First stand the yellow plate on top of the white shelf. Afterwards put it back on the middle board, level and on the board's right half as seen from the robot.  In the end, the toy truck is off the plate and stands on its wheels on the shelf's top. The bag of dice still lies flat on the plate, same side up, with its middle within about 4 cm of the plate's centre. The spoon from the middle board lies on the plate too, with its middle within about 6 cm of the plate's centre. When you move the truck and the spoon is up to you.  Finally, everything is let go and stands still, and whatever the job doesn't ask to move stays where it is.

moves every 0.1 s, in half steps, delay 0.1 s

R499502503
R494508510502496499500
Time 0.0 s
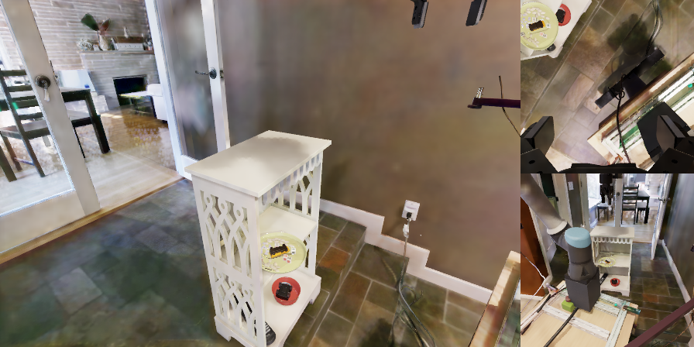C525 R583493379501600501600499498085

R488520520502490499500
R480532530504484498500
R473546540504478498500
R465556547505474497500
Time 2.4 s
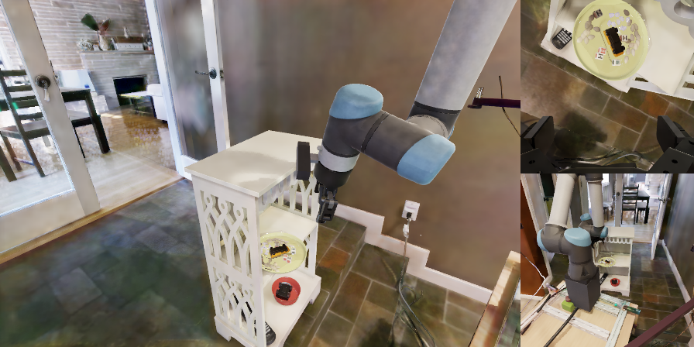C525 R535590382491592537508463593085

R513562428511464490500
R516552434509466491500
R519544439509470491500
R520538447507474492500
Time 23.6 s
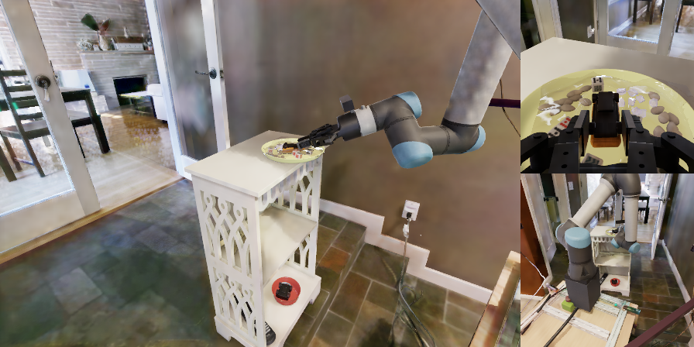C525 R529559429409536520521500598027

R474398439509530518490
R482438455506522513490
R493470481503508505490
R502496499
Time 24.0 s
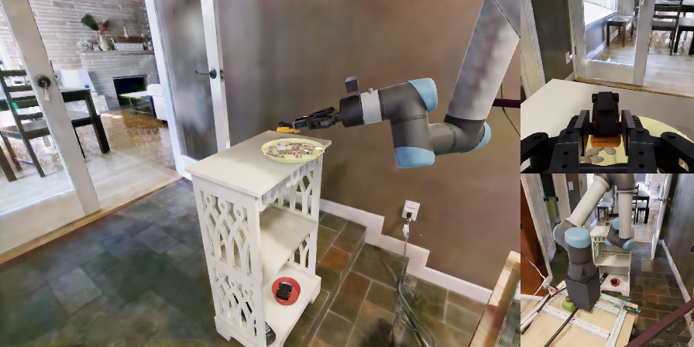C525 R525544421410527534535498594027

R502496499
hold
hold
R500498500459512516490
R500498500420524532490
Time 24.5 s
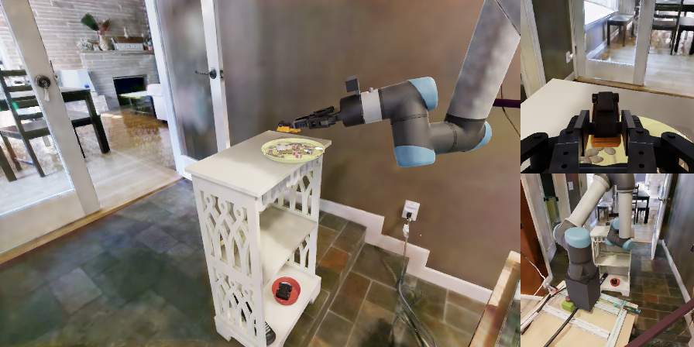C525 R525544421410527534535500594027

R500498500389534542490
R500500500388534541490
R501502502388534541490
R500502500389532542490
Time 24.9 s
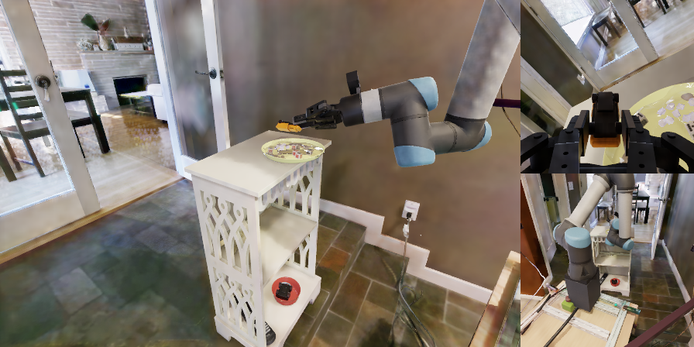C525 R525543421410527534543564564027

R500500500391532541490
R500502500389532542490
R501502502388534541490
R501502502388534541490
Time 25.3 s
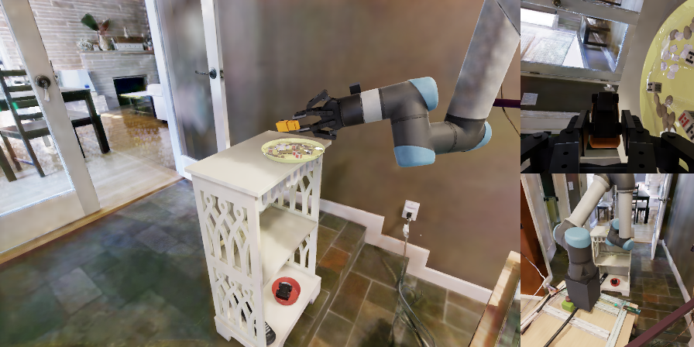C525 R525543421410527534527596497027

R501502502388532541490
R500500500391532541490
R500500500389534542490
R498502501388534541490
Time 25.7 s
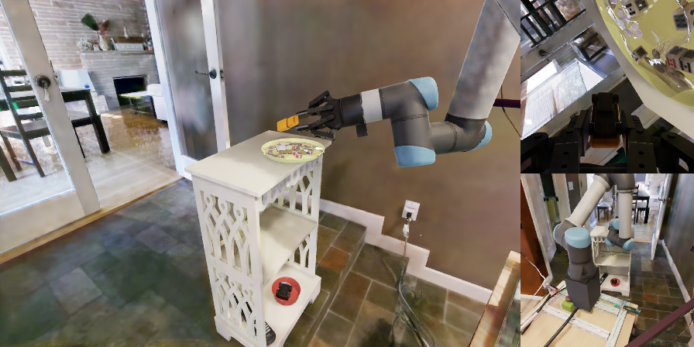C525 R525543421410527534496573431027

R498504501388532541490
R500504500390532540490
R500500500430520526490
R500502500470510511490
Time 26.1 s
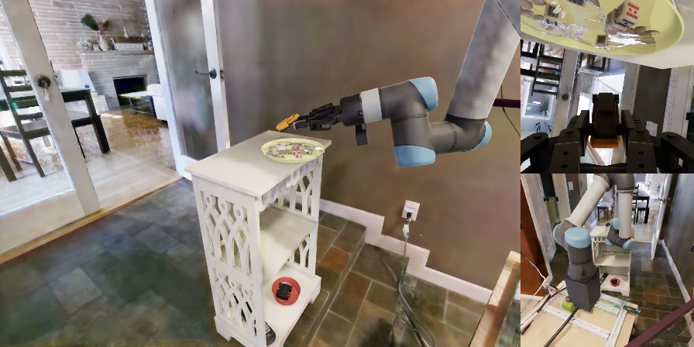C525 R525543421410527533468509406027

hold
hold
R496506500
R481518498504504498490
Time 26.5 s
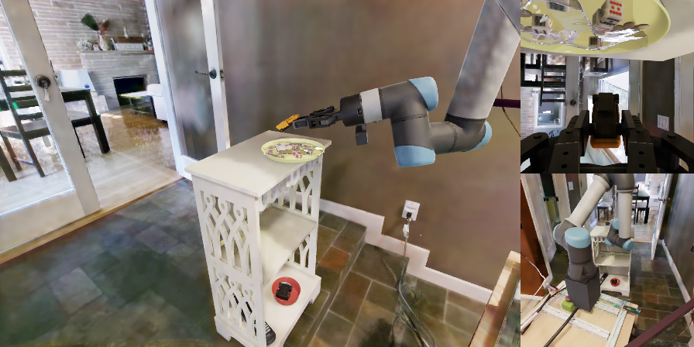C525 R525543421410527534465502406027

R461536493505510497490
R443552484508516498490
R433560473509522500490
R431560461512526505490
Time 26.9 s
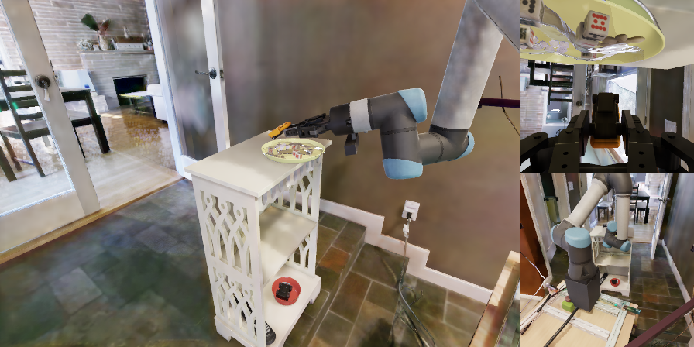C525 R518549419413527541459506409027

R434554448511528512490
R443548435510526520490
R456542426507524523490
R472536422506522526490
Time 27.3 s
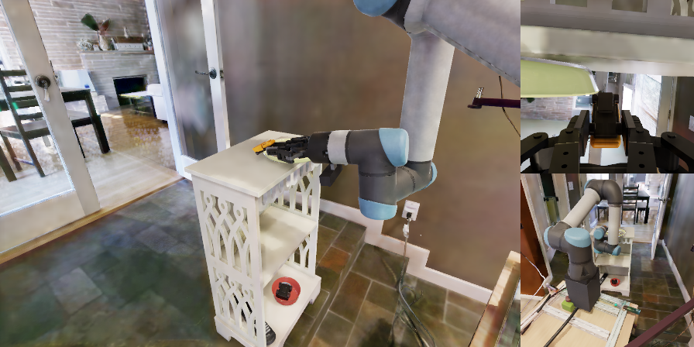C525 R507558409419516557444508418027

R487530426505520527490
R496524439503516523490
R502516459501510515490
R500508482501504506490
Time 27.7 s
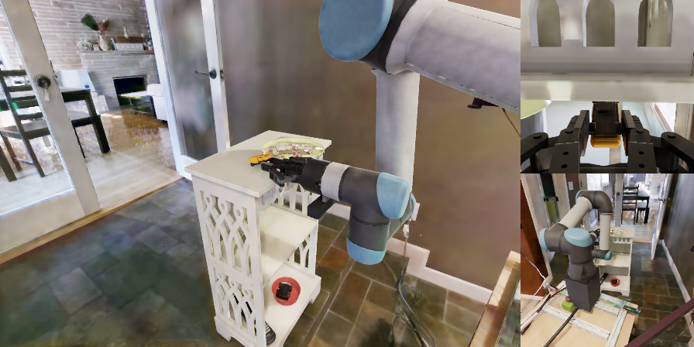C525 R504563397425502566434501425027

R500504496
R500504500
R500506500
R500506500
hold
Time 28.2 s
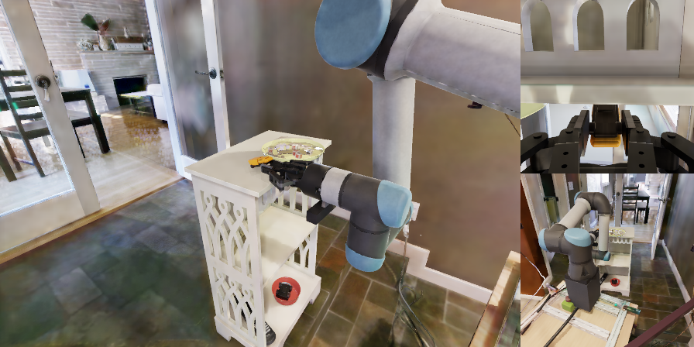C525 R504563396426501567433500426027

hold
R502502499
R500504500
R500506500
R500506500
R502506499
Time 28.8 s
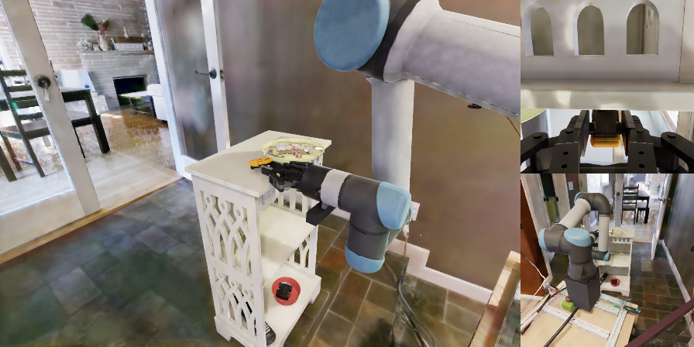C525 R504564396426501567433500426027

R500506500
R500506500
R500504500
R500504500
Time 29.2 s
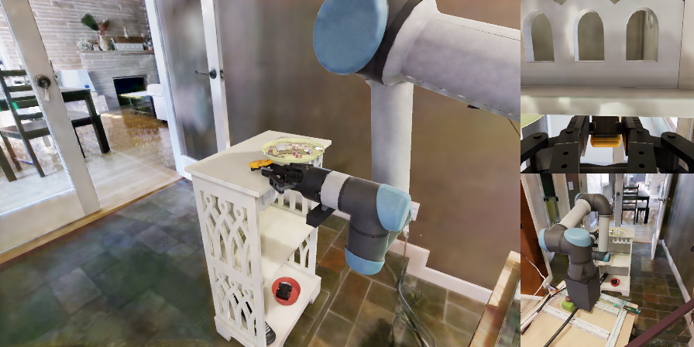C525 R504565396426501567433500426027

R500504500
R500506500
R500506500
R500506500
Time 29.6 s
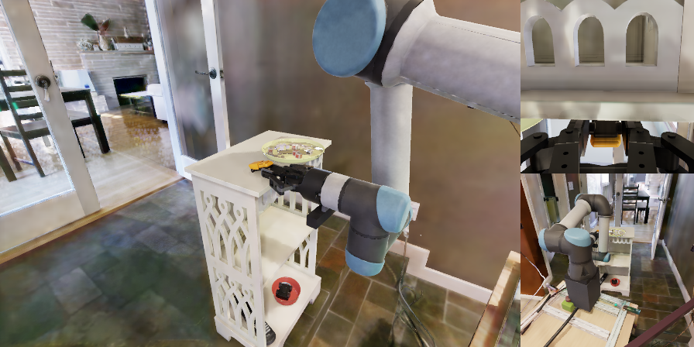C525 R505566396426501567433500426027

hold
R500500500
hold
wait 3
R500500500500500500514
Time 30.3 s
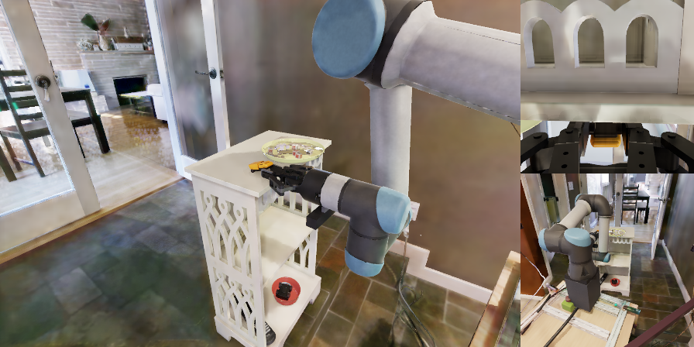C525 R504566396426500567433500426027

R500500500500500500511
R500500500500500500511
hold
R520462486500498496500
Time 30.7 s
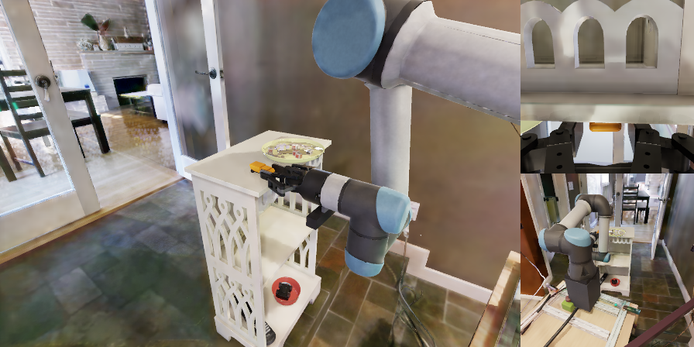C525 R504566396426501567433500426038

R540426473500498491500
R545420478499496476500
R533442490498494465500
R525458501498490456500
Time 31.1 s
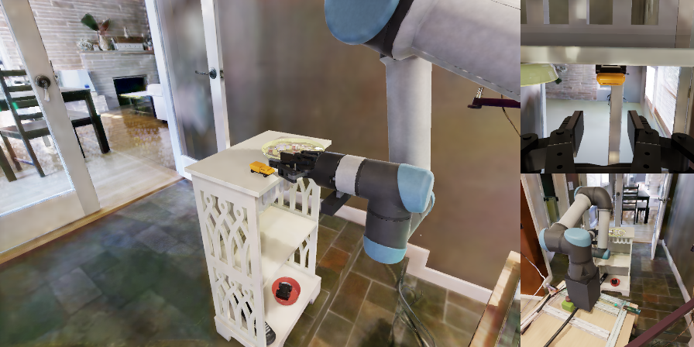C525 R510556392425509566435506424038

R524456499498490456500
R525456501498490456500
R526456498498492456500
R516470501500494473500
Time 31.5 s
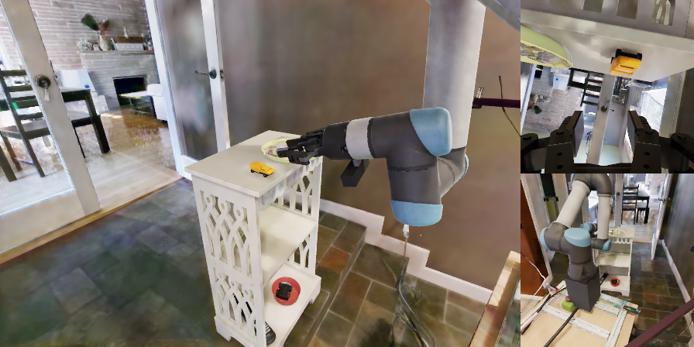C525 R515550392427531561443522420038

R506484499501498488500
hold
hold
R501496502
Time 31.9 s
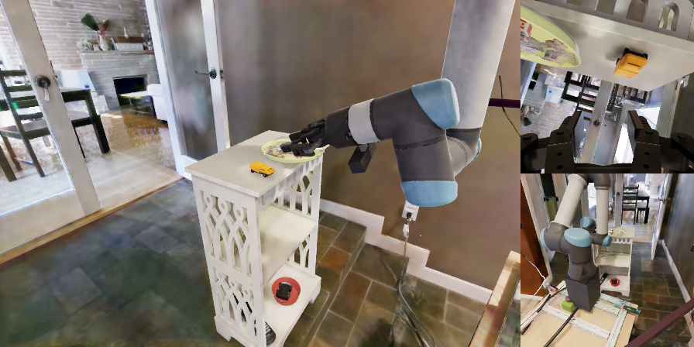C525 R516547392429538559447526420038

R501496502
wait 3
R498500501
R498506505500500496500
R496512515499500489500
R494520523497500481500
R492524529497502477500
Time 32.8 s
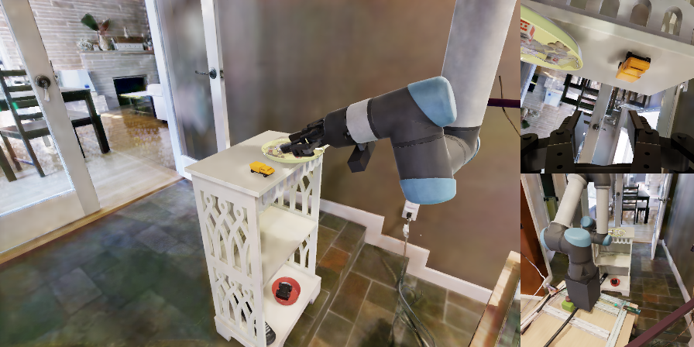C525 R516548394431541559448528419038

R494528532499502471500
R496530536499500467500
R496530536498498461500
R499528534497496459500
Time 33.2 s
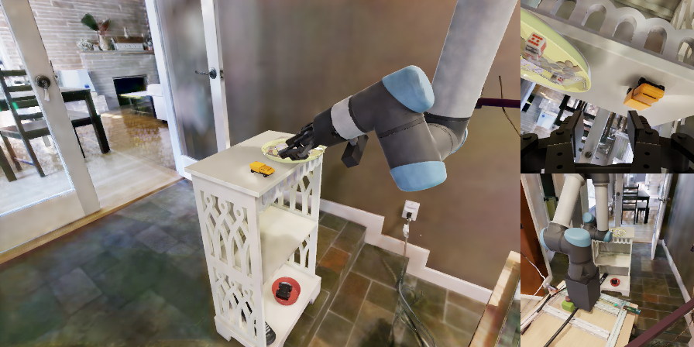C525 R515554399440554559454536419038

R502524530496496457500
R506520526495494455500
R511514521496492453500
R515510517496488453500
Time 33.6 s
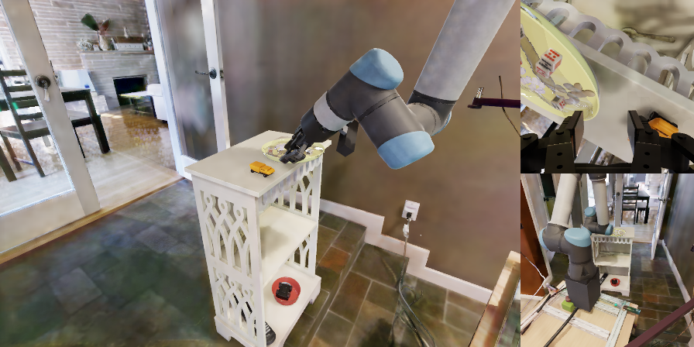C525 R516559404456571555468545417038

R518504513494488454500
R520498508494488456500
R522490504495488458500
R525486501494486461500
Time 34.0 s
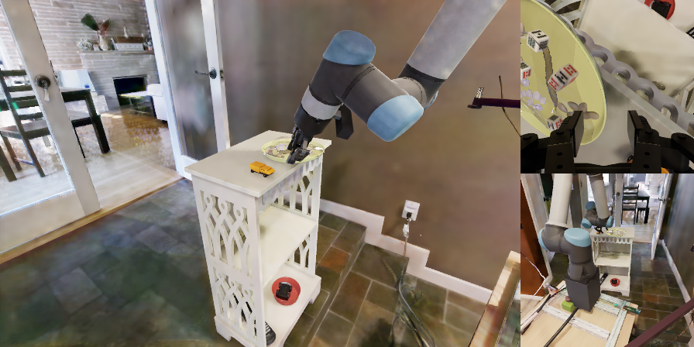C525 R520560406475583549488548413038

R524484499495486464500
R521484498495488469500
R517484498496490475500
R513484498495494482500
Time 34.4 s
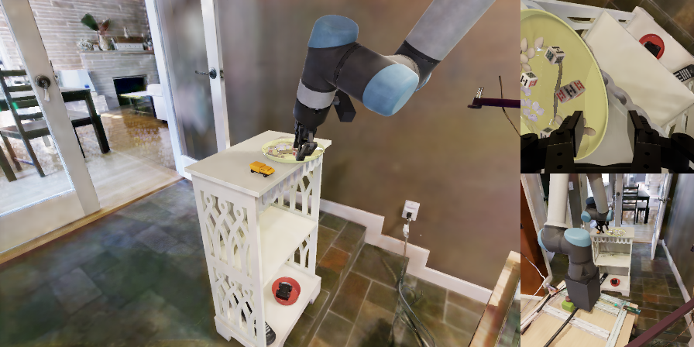C525 R525558406490589545506545411038

R508488498497496490500
R502494499
hold
hold
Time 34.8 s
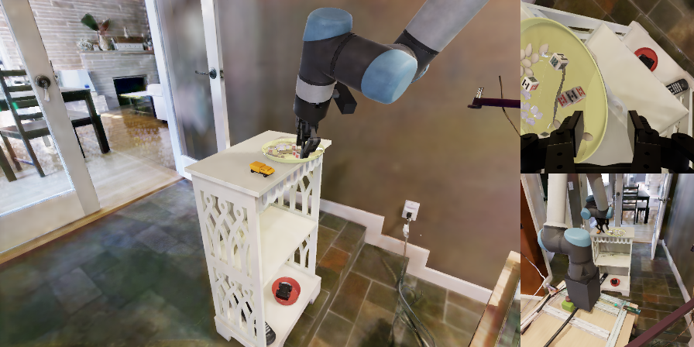C525 R526557405495590543511543410038

hold
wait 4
R500508504500500500486
R501514506500500500486
R502518508500500500488
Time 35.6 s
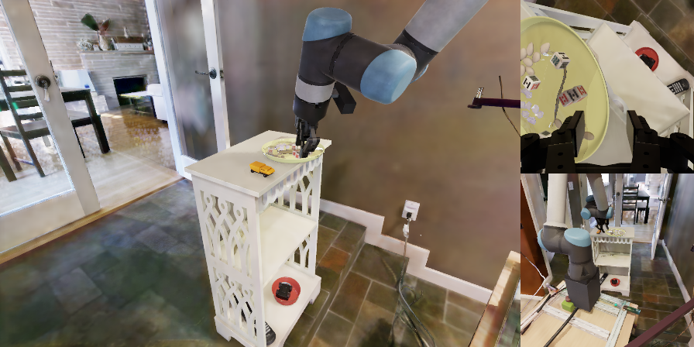C525 R526557406495590543511544411030

R501516506
R501516506
R503514505
R503514505
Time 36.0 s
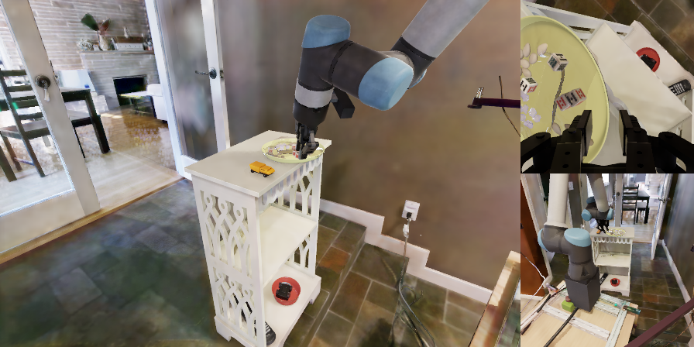C525 R526559407495590543511544411024

R503514505
R502514504
R502512504
R501510502
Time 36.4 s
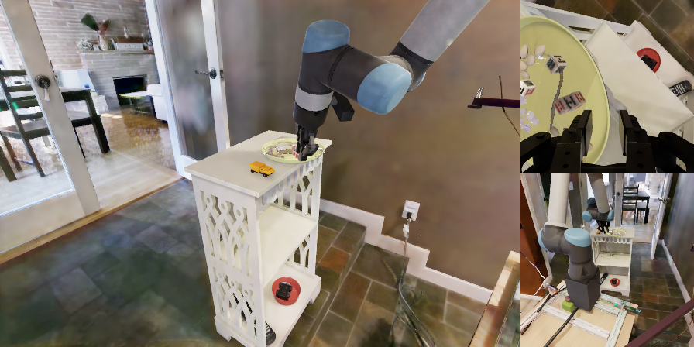C525 R526561408495590544511544411024

R502510504
R502510504
R502510504
R501510502
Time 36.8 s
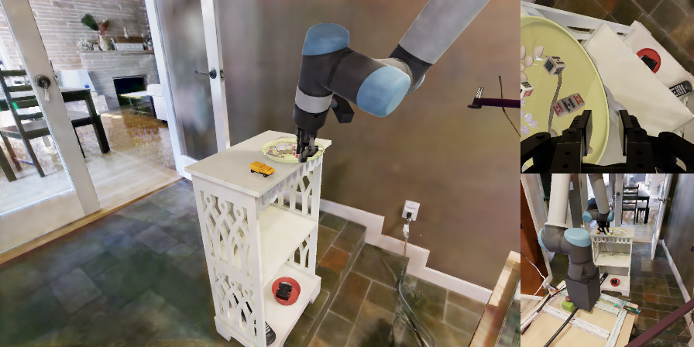C525 R527562408495590543511544411024

R501508502
R501508502
R502508504
R502510504
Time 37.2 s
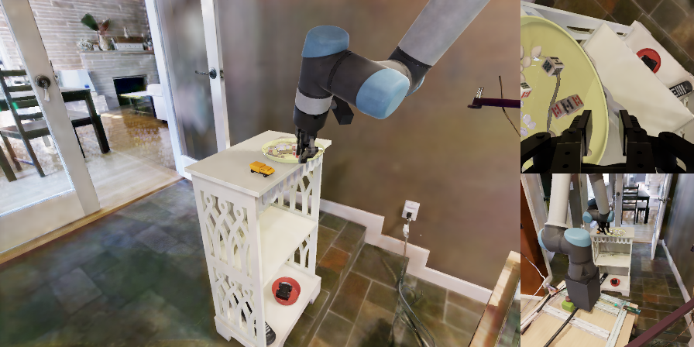C525 R527563408495590543511544411024

R502510504
R501510502
R501508502
R501508502
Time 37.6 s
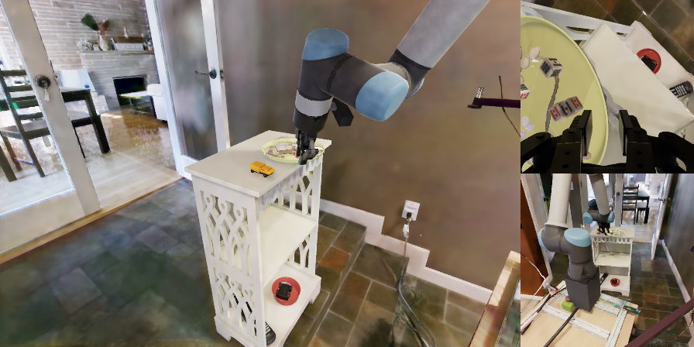C525 R527564409495590543511544411024

R501506502
R501504502
hold
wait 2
R500502500500500500476
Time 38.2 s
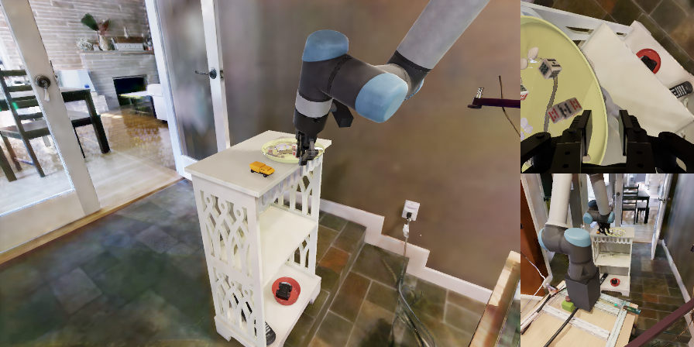C525 R527564409495590543511544411024

R500502500500500500476
R500500500500500500478
R500500500500500500494
hold
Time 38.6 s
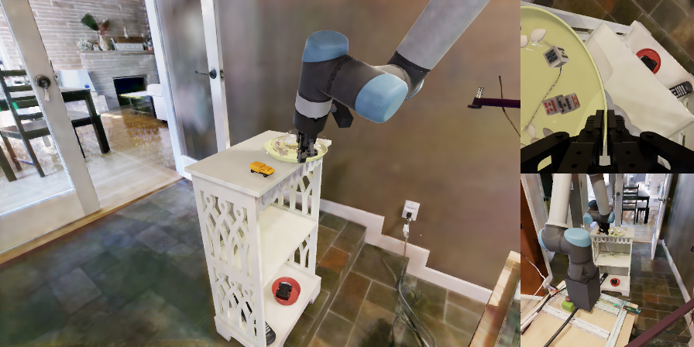C525 R527565409495590543511544411003

hold
hold
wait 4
R500482500
R500464500
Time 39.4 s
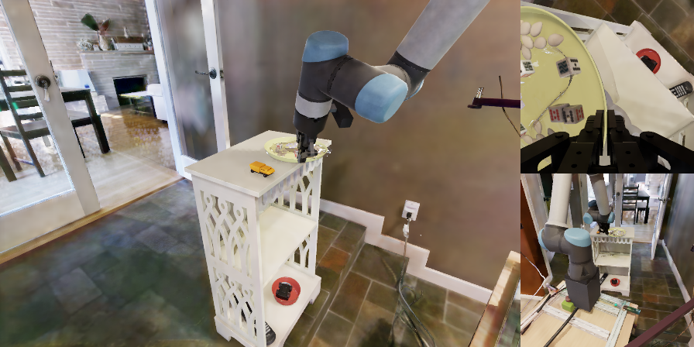C525 R527565409495590543511543411003

R500466500
R498482501
R498496501
hold
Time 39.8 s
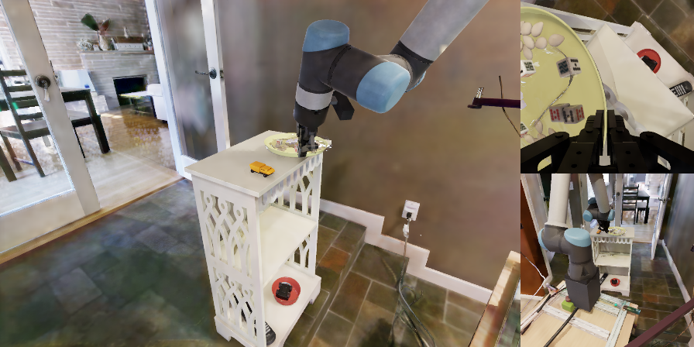C525 R527561409495590543511543411003

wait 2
R513496487
R551496450500508500497
R600496400500518500497
R638498365500524500497
R653500354500524500497
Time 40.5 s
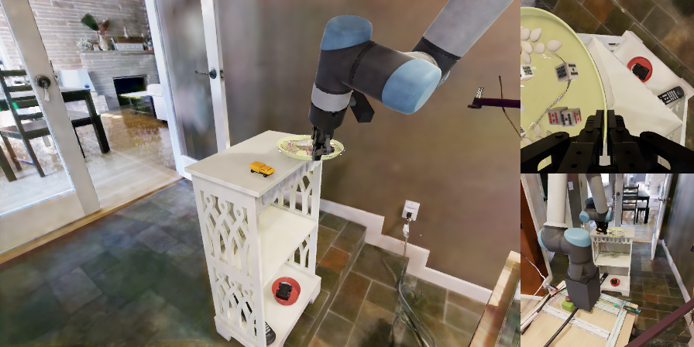C525 R538560398498590543505543410003

R639504367500522500497
R597504408503516501497
R545502457503508501497
R512500489
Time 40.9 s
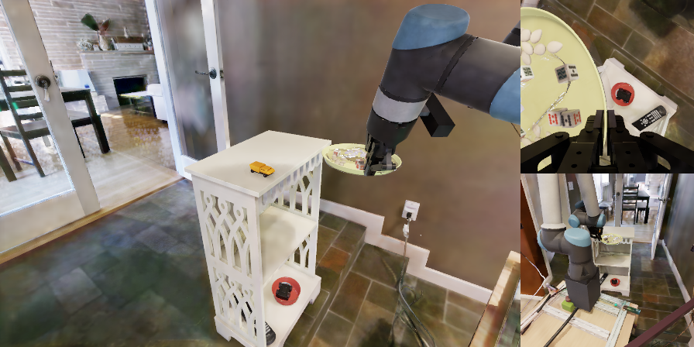C525 R560561377503590544494544410003

hold
hold
hold
R498506501
R494522510
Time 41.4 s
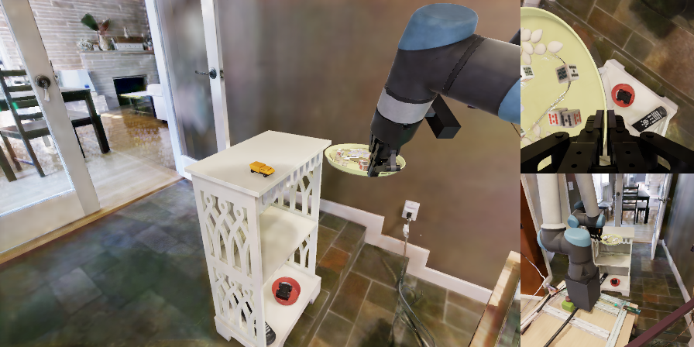C525 R561561376503590544493544410003

R486548521
R481572530
R480594532
R486610530
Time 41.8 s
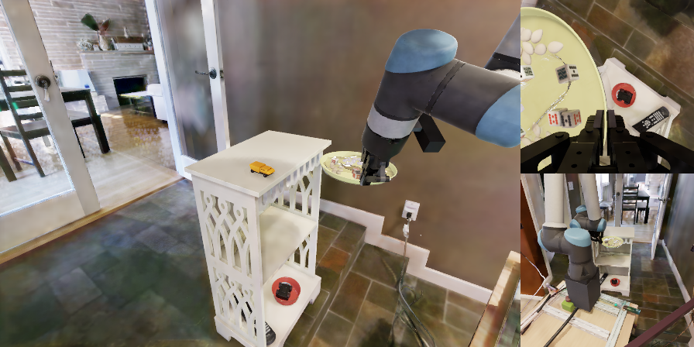C525 R558569380503590544493544411003

R491622522
R498626514
R505620506
R512606501
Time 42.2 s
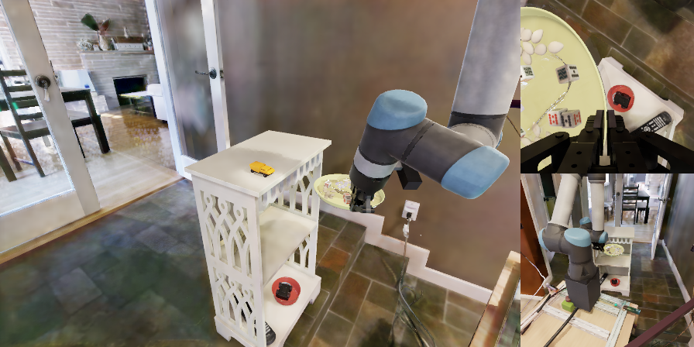C525 R557591384503590544493544411003

R512584496
R509554496
R505526497
R504508498
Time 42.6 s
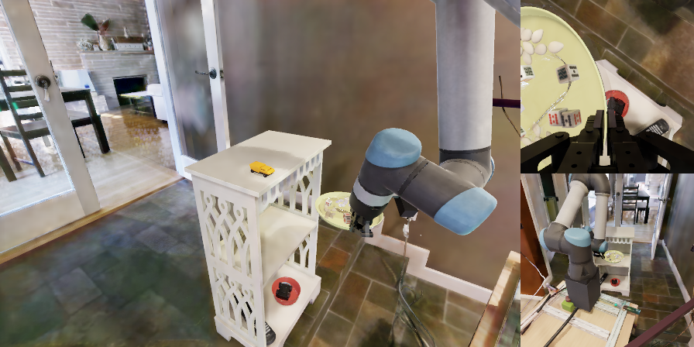C525 R558604383503590544493544411003

R502504499
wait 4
R492510511497496499497
R469536536497486499497
R439570574496474500497
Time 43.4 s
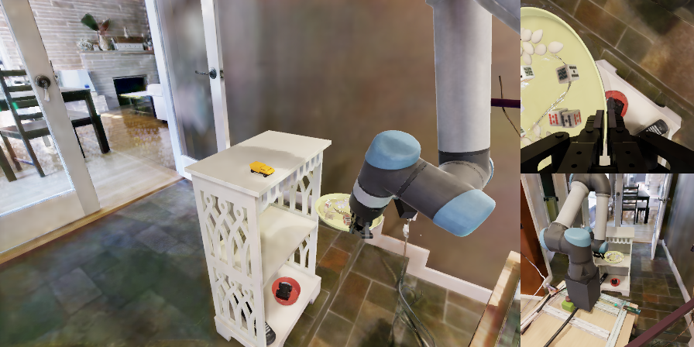C525 R558606385503590543495544410003

R416604605496464500497
R408624625496458500497
R412636632500454500497
R422634629503452501497
